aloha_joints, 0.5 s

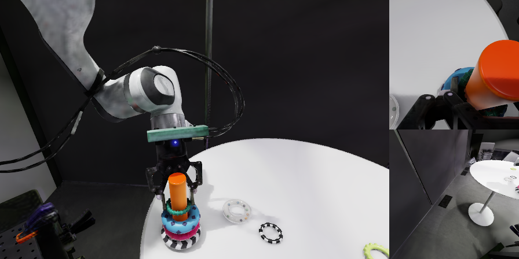R joints 8 21 -14 -128 -38 124 -38, 436 -177 112, -34 -56 -76, -87 49 2, 64. Camera 205 -488 536, 59 64 -49, 73 -68 -1
[0.132, 0.374, -0.244, -2.241, -0.666, 2.157, -0.655, 0.73]

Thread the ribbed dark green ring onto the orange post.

[0.124, 0.404, -0.247, -2.247, -0.675, 2.215, -0.626, 0.27]
